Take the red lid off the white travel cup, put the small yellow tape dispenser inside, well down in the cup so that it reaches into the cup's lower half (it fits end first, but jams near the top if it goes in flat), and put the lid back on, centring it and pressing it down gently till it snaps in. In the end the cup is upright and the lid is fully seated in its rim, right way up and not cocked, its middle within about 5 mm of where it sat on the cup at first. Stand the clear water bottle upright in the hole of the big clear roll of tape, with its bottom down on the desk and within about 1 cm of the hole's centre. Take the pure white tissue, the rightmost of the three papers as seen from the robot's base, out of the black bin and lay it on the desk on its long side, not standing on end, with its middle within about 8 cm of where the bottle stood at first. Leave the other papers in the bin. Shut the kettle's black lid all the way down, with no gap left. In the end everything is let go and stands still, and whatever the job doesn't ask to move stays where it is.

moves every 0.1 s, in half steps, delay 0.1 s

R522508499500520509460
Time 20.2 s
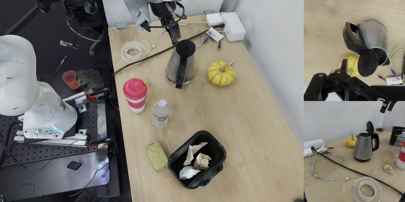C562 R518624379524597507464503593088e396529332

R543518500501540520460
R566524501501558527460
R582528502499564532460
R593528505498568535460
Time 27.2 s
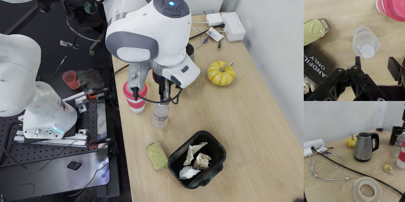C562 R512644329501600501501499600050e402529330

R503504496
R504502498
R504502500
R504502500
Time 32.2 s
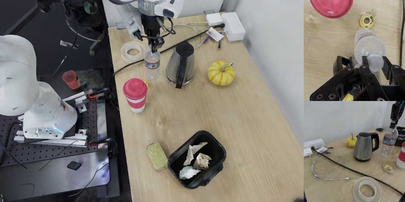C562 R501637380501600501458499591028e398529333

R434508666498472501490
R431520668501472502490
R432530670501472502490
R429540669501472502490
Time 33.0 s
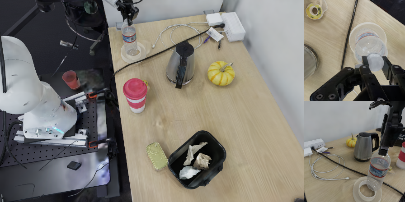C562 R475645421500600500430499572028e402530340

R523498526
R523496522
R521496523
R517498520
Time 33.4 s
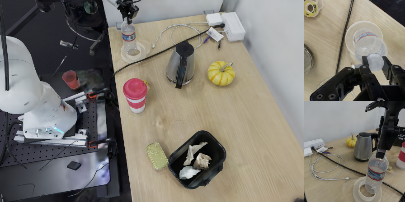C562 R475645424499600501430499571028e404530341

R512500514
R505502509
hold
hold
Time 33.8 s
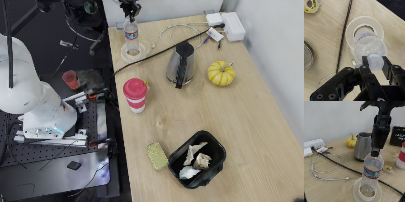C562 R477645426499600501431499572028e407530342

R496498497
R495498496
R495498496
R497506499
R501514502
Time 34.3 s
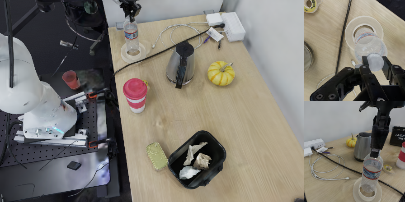C562 R477645427499600501431499572028e407530343

R501524502
R502534504
R501542502
R500548500
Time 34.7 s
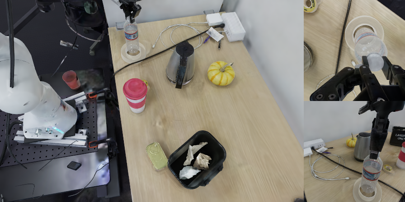C562 R477647427500600500431500572028e409531344

R499550498
R498552496
R498538496
R498526496
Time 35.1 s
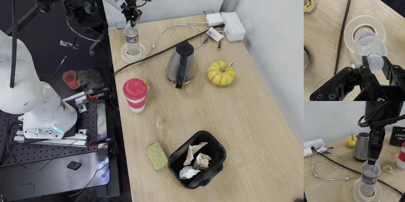C562 R478653427499600500431499572028e412531345

R498514496
R498508496
R498506496
R497506495
R497506495
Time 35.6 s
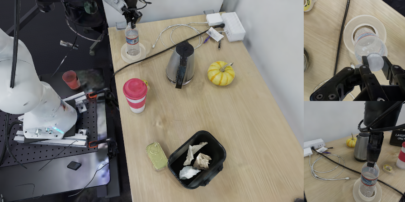C562 R478655428499600500431499572028e413531346

R497506495
R498502496
hold
hold
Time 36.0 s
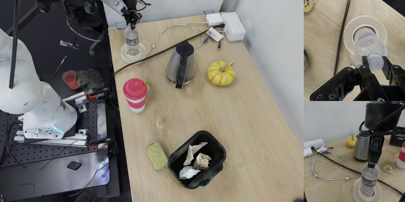C562 R477656427499600501431499572028e413531346

hold
R499498498500500500520
R499500498500500500520
R499500498500500500520
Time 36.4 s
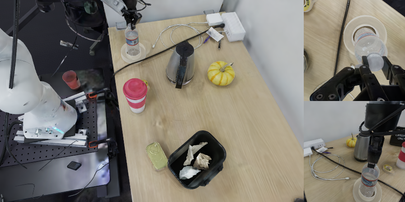C562 R478656427499600501431499572031e413531346

R499502498500500500514
R497470486500504500507
R497440472
R500444423499514503511
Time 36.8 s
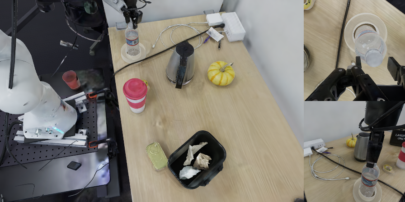C562 R479653427502600502431500573050e411531345

R499458374498524505509
R499482335499530507517
R496500317499530507509
R492508314500530509518
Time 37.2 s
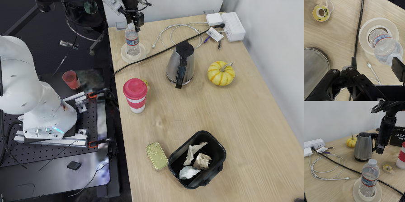C562 R482647412503600501442501581066e401530339

R489508318502528508510
R490506324502528508515
R488506328504528507506
R489506329504528507507
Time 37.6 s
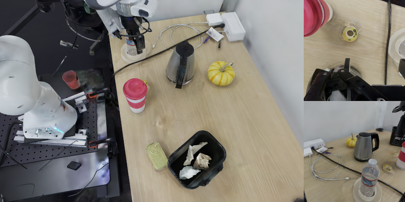C562 R485648385503600499457502590083e390530332

R490506331504528507500
R491504330504528507500
R494504331503528505500
R490504383501516506500
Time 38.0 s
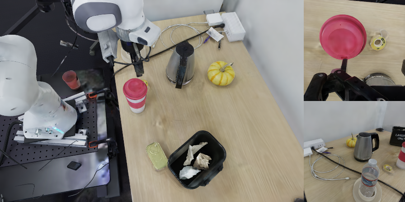C562 R487648359503600500475501597088e382532329

R484504436501506506500
R480504479501498506500
R480504497502494508500
R483504498502494508500
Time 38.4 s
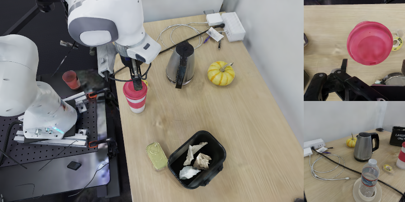C562 R488648348504600500482500598088e379533329

R484504499502494508500
R488504499501494506500
R492502502502496504500
R495500503
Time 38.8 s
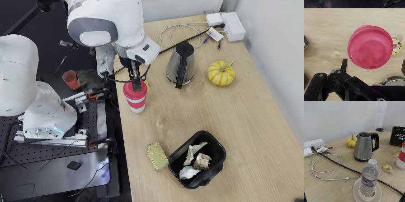C562 R486649347501600500480500598088e378533329

R497500504
hold
hold
hold
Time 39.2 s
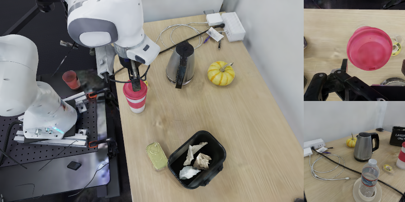C562 R486649347500600501479500598088e379533328

R500526500
R499554498
R500568500
R504574500
R510566502
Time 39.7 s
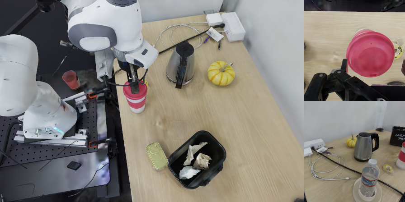C562 R484654347500600500479500598088e380532329

R514558504
R516540505
R514528506
R514518504
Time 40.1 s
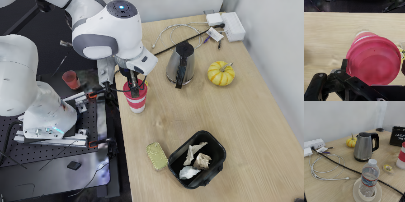C562 R484660347499600500479500598088e385531329

R514512504
R514512504
R514512504
R511512503
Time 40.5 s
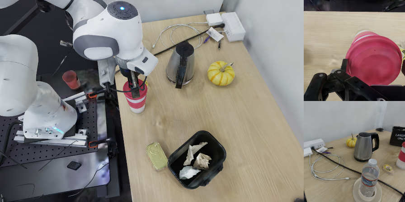C562 R484661347500600500479500598088e386531330

R506510503
R504506503500500500481
R501504502500500500481
R501500502500500500483
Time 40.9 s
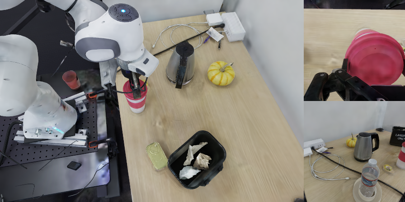C562 R485662347501600501479500598084e388530330

R498502501501500502486
R498490501501500502484
R498480501501500502484
R498452501
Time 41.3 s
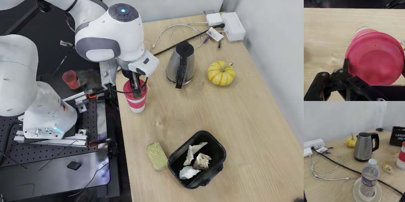C562 R486662347501600501479500598083e388530330

R498426501
R498428501
R496440500
R492460498
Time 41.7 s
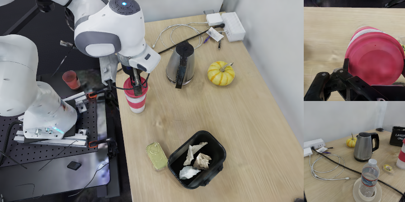C562 R487657348501600501479499598083e386531329

R489474497
R489480497
R489480497
R492482498
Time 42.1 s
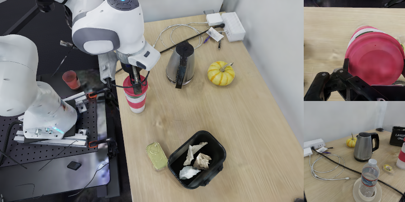C562 R486655348501600501479499598083e383531329

R496484497
R499490498
hold
hold
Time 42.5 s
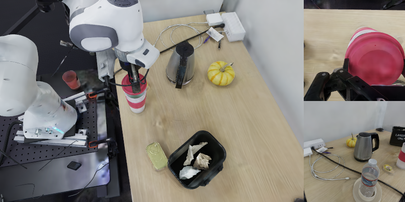C562 R485652347500600501479499598083e381532329

hold
R502504499
R502504499
R502504499
R502504499
R502504499
R502504499
R502504499
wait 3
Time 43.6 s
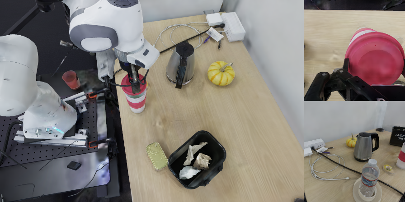C562 R485653347500600501479499598083e381532329

hold
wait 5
R543476486499504498490
R586454475499506498490
R624446461500508500490
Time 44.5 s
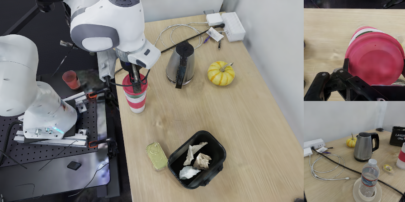C562 R488651347501600501480499598083e383532329

R644452451497510504490
R639510451497510506490
R628564455496510509490
R604618465496508509490
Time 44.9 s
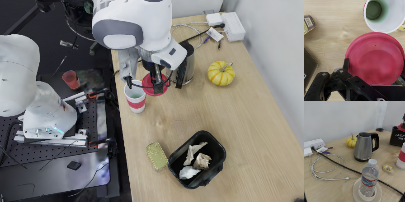C562 R507645341504600503486497599083e396530330

R590650473494508506490
R574664481495508503490
R564666484495508503490
R559664487496510500490
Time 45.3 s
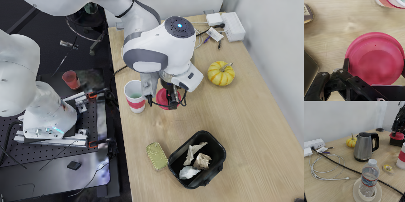C562 R519665336501600503491497600083e421532332

R560660489496510500490
R551642493497510499490
R544626497497510499490
R531592504499508498490
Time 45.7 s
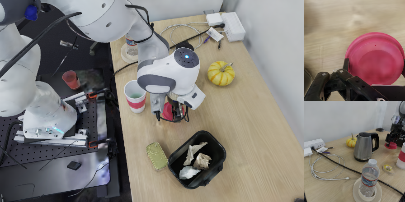C562 R525688333500600502493498600083e443540332

R523564508499508498490
R516532509499506498490
R511510512501506497490
R509496513500506496490
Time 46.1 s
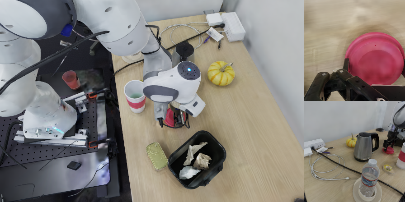C562 R527699332499600501495499600083e453546332

R507494512500506496490
R505494513500506496514
R502492512499504498506
R500492513499504498506
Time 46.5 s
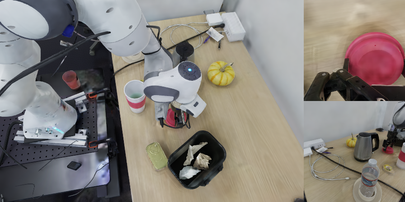C562 R528699332500600501496499600085e453547332

R499494512
R497494511
R498494510
R498494510
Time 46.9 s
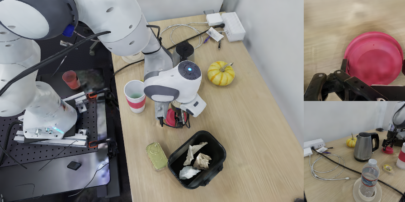C562 R529699333500600501497499600088e453547333

R498494508
R498494505
R496494502
R496494497
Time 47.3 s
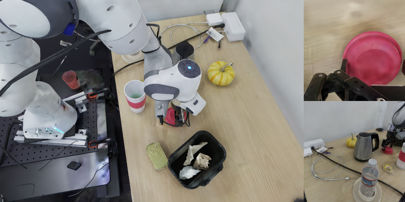C562 R529699334500600501498499600088e453547333

R495496496
R495498496
R494498497
R494500497
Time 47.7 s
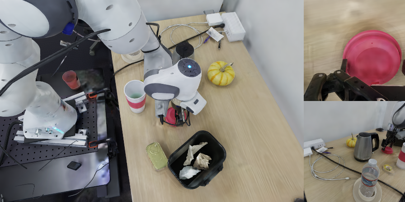C562 R529698335501600501497499600088e453547333

R494500497
R495500496
R498500496
hold
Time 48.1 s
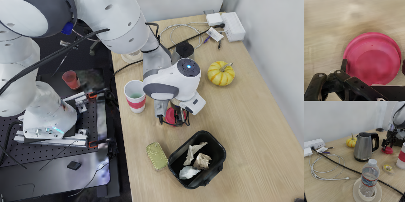C562 R528699334500600501497499600088e452546333

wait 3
R495448503498492501500
R490396507494484501500
R472366519482464505494
R453354532472446508494
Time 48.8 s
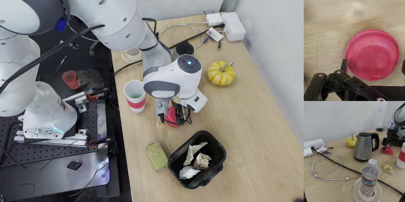C562 R529692334501600498492502600088e448543333

R438362544467436511490
R430372548465432512495
R430382546465430512491
R432388543464426510500
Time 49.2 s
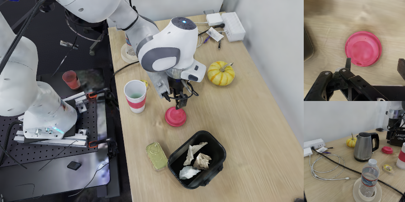C562 R523672340501598482461517590077e431535335

R433394545464424513492
R431400546464422513500
R427412550462422513491
R423420555462422513495
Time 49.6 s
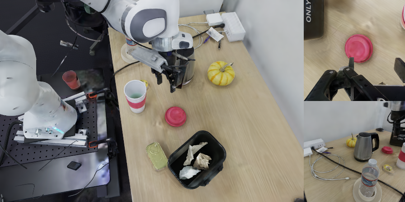C562 R514657347508593465430530565068e416531335

R415442561462422513491
R410458566462420513500
R410488566462420513492
R412510565460420514500
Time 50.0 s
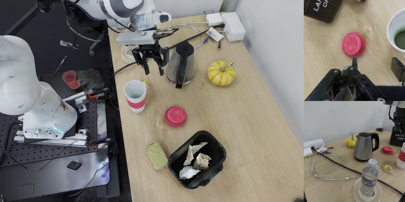C562 R503649356520586453411536527059e404529334

R420536558460422514500
R427552555459422513500
R437570552459422513500
R445584554460422514500
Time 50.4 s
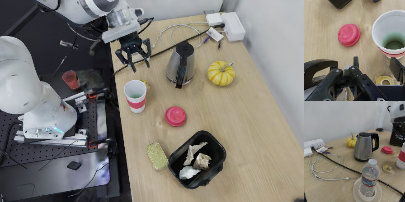C562 R491654364538576447408534484055e399529335

R450602558461422516500
R451616562462424518500
R452626564464426517495
R450632567464428517495
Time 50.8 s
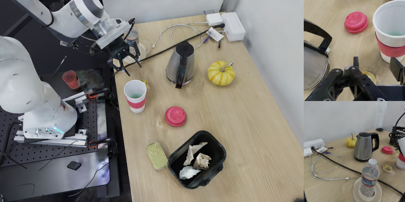C562 R484666370556566450422523442055e404530341

R447634567464428517500
R447634567464430517500
R461598550474452511500
R477564537483474507500
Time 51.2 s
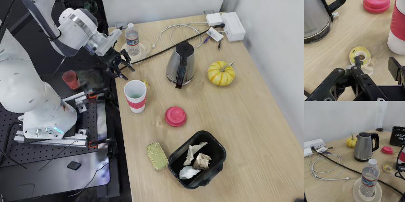C562 R477683376569562463449505414050e418534352

R494532531492490502500
R504514529
R505508527
R501506524
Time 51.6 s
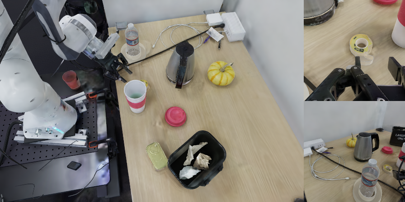C562 R475688378570562465456500410050e424537357

R499508519
R497508511
R497506504
R499504498
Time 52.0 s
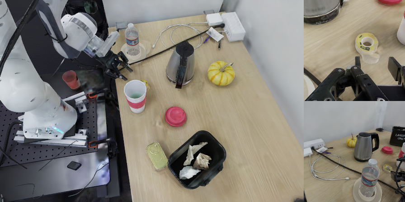C562 R475689381571562466457500410050e426538358

hold
R498498496
R498496496
R500496496
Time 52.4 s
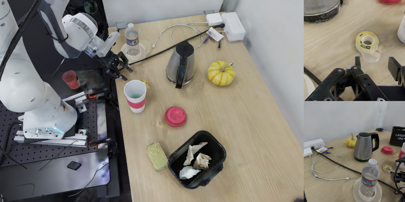C562 R475689381571562466457499410050e426538359

R500496496
R501496497
R501496497
R501496497
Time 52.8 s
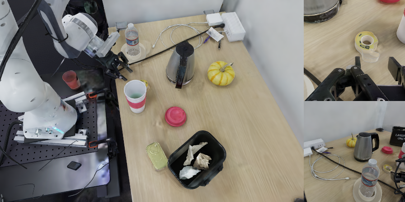C562 R475689381571562465456499410050e426538359

R501496497
R501496497
R502496499
R502496499
R501496497
R499496498
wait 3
R515522490499502503500
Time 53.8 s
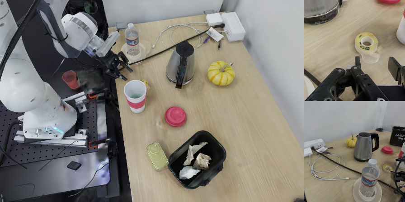C562 R475689381571561465456500410050e426538359

R532544483501506502500
R542558478501506502500
R546572480
R534564491
